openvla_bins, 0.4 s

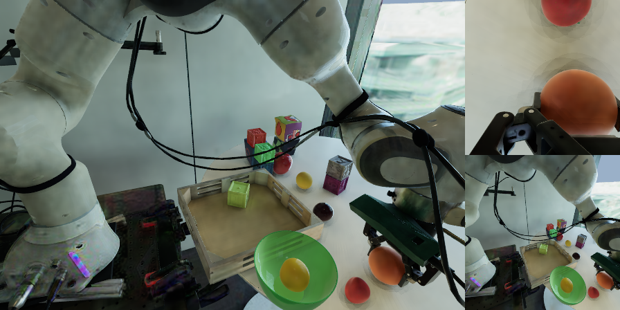R 332 241 491, -2 88 48, -36 -45 81, 69. Camera 466, 2 -88 -48

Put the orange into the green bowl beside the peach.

120 76 98 128 128 128 85
